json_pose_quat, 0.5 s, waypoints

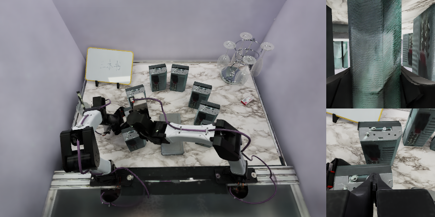R 290 168 189, 93 27 -25, 29 -96 1, 3. L 281 205 97, 23 -66 -71, 94 34 -1, 59. Camera -146 61 940, 50 -1 -87, -2 -100 1
{"right": {"position": [0.290, 0.168, 0.189], "rotation": [0.084, -0.781, -0.118, -0.607], "gripper": 0.003}, "left": {"position": [0.281, 0.205, 0.097], "rotation": [0.306, 0.531, 0.758, -0.222], "gripper": 0.059}}

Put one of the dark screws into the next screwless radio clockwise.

{"right": {"position": [0.290, 0.169, 0.185], "rotation": [0.083, -0.782, -0.120, -0.606], "gripper": 0.016}, "left": {"rotation": [0.305, 0.530, 0.759, -0.223], "gripper": 0.048}}
